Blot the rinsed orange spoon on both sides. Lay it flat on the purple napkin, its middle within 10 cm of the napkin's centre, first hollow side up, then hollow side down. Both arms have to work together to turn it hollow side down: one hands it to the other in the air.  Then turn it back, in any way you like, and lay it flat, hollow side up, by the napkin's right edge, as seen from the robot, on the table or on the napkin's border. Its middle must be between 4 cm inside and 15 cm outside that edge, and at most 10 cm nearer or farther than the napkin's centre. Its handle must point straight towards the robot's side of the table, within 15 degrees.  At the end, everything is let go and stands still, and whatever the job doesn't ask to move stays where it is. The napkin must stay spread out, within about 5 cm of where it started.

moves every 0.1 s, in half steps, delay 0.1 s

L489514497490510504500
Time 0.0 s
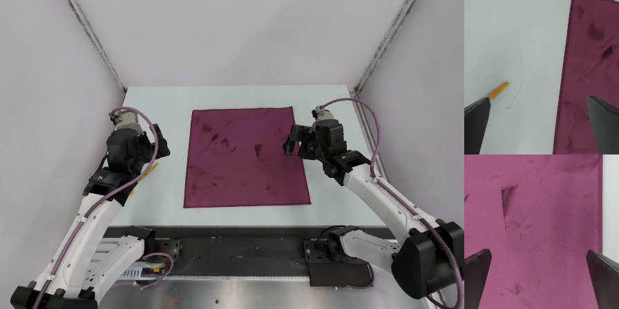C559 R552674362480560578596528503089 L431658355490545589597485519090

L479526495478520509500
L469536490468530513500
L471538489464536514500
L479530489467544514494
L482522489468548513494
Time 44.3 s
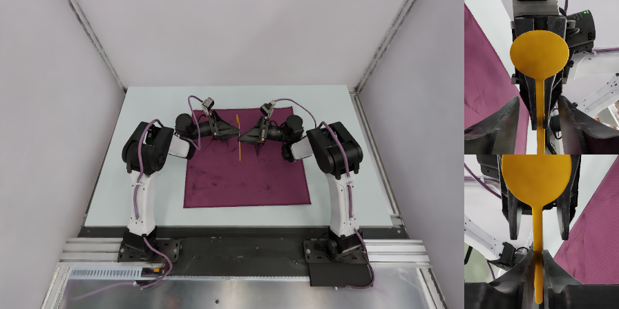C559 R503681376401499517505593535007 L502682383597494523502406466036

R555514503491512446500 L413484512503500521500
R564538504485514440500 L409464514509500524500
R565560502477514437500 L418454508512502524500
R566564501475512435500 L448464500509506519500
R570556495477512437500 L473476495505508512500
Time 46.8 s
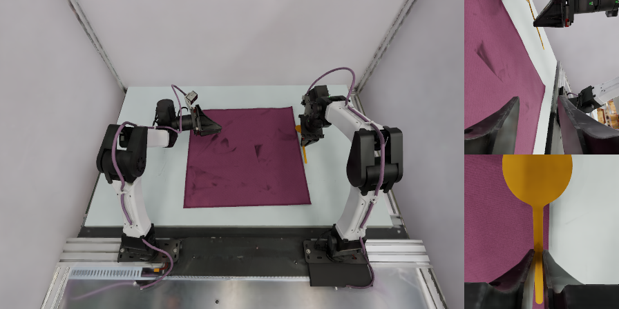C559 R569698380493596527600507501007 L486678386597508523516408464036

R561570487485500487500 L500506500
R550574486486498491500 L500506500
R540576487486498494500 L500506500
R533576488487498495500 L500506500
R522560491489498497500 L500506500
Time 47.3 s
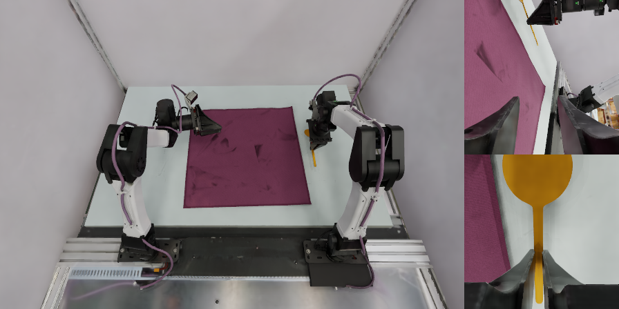C559 R578706380499597525600502500007 L486678386597508523516408464036

R512546489489498497500 L500506500
R509534489489498500500 L500506500
R508532488489500500500 L500506500
R508532485487500498500 L500506500
R506532483486500499500 L500506500
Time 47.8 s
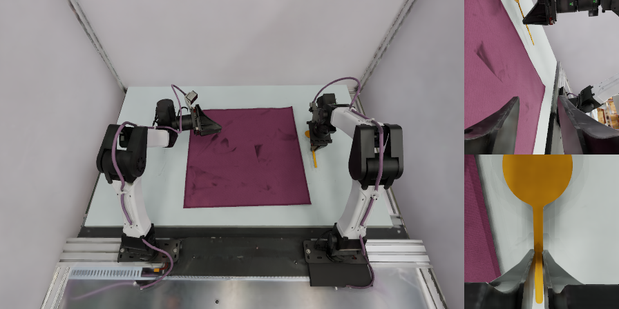C559 R579708380499597526600501501007 L486678386597508523516408464036

R506528483487500498500 L501506499
R506518486492500500500 L501506499
R503504492494500500519
R502496493497500500519
R500496494497500500515
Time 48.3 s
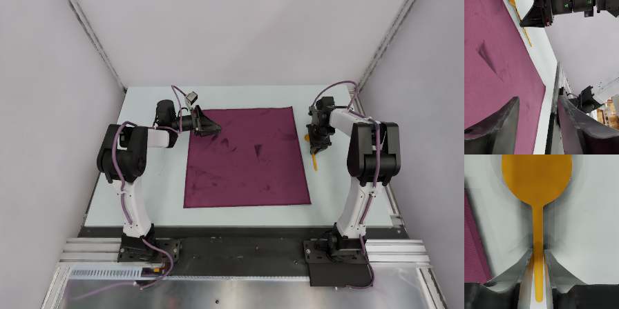C559 R580712379499598521600501500025 L486679386597508523517408465036

R500496497
R499474499
R499452501
R499428501503500500508
R498412507506500500508
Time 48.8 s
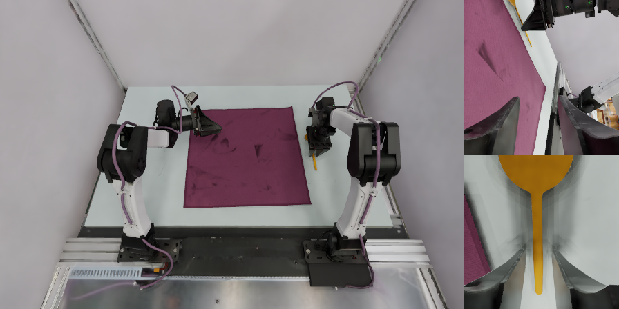C559 R580711376499599517600501501027 L486679386597508523516408465036

R498408504508500500506
R500416503508500500500
R500424500508500500507
R500434500508500500507
R500440500508500500505
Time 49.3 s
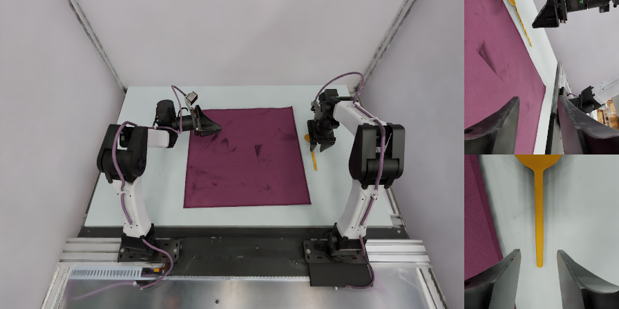C559 R580702376499599516600501501039 L486679386597508523516408465036

R500442503511500500500
R498440507511500500500
R500440508513500499500
R498440510513500499500
R500446508513500499500
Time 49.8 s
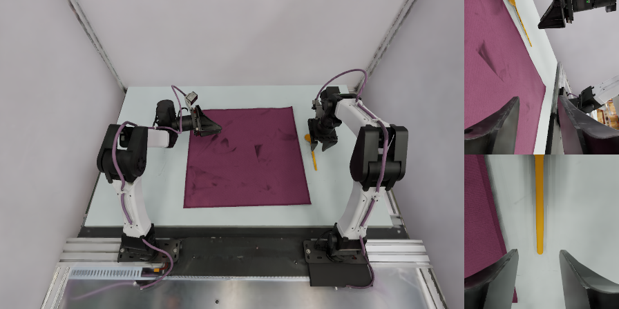C559 R580698374499599515600501501039 L486679386597508523516408465036

R500450508511500500500
R500456511511500500500
R498460513513500502500
R498462513514500501500
R498464513514500501500
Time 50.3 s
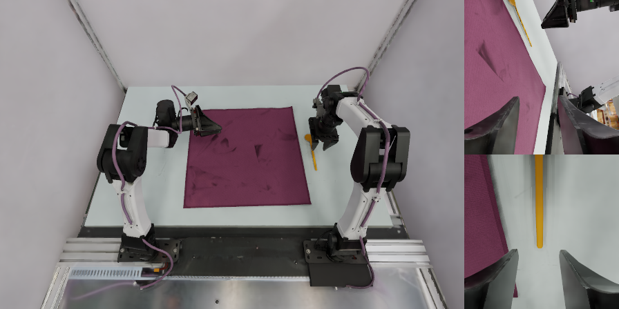C559 R580697374500599515600500501039 L486679386597508523516408465036

R498464513514500501500
R498468513511500500500
R500478511508500500500
R498492510
hold
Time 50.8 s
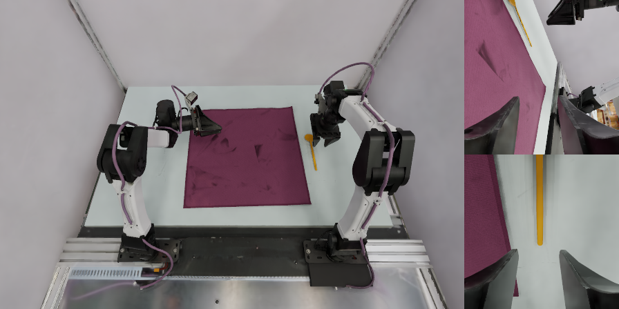C559 R580692375500598521600500501039 L486679386597508523516408465036

hold
hold
hold
hold
hold
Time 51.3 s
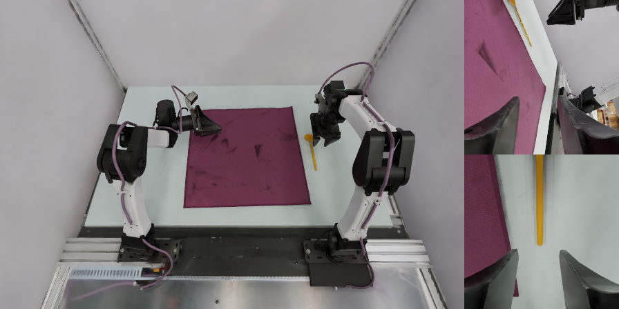C559 R580692375500598521600500501039 L486679386597508523516408465036

hold
hold
hold
hold
hold
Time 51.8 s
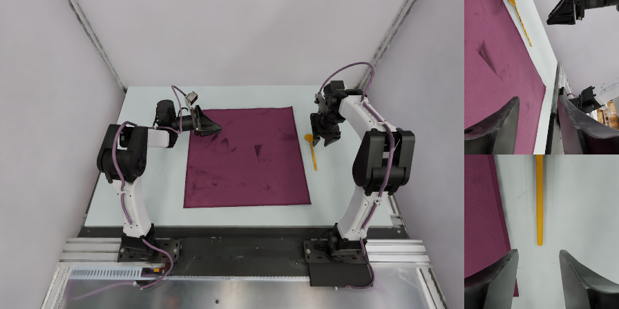C559 R580692375500598521600500501039 L486679386597508523516408465036

hold
hold
hold
hold
hold
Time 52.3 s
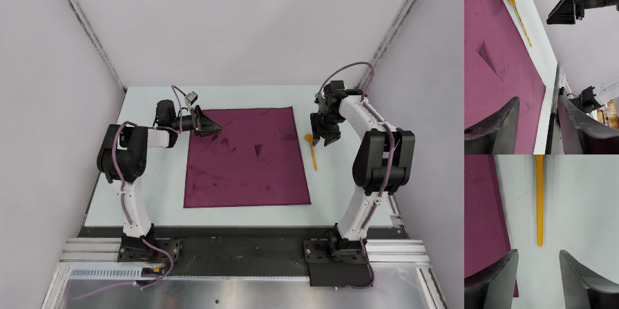C559 R580692376500598521600500501039 L486679386597508523516408465036

done
